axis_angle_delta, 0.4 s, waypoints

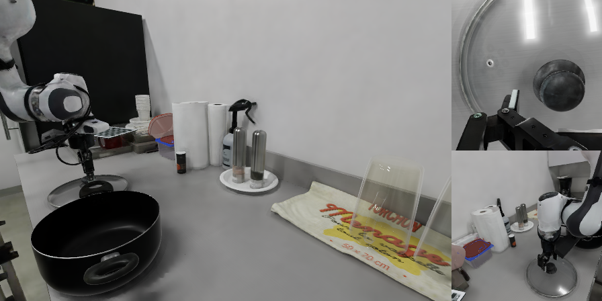R 446 249 56, 1 0 -100, 13 99 0, 88. Camera 269 -611 402, 66 68 -31, 72 -69 2

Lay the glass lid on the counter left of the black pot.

position: -0.6 0.1 8.9; rotation: 0.49 0.87 -0.01 0.5
